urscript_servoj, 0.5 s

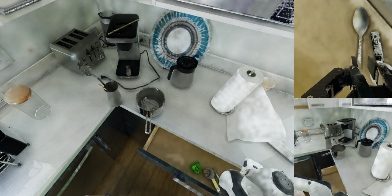R joints 60 -32 -128 -131 -39 146 -55, 234 -468 -88, 6 1 -100, -29 96 0, 24. Camera 175 -42 763, 56 3 -83, 4 -100 0
servoj([1.0547, -0.5587, -2.2329, -2.2899, -0.6844, 2.5550, -0.9666])
rq_move(185)

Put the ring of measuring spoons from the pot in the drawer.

servoj([0.5863, -0.2422, -1.6033, -2.3662, -0.3055, 2.3337, -1.1079])
rq_move(184)
